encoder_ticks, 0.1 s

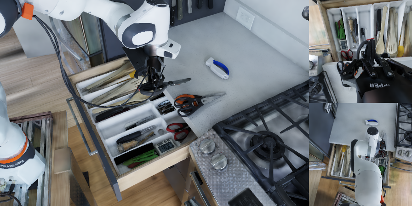R joints 11 7 6 -122 0 128 4, 525 160 71, -5 -1 -100, -21 98 0, 39. Camera 376 -559 798, 14 64 -75, 98 -21 0
2174,2131,2115,661,2047,3501,2098,39

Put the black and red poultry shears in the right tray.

2174,2013,2120,520,2064,3525,2069,0
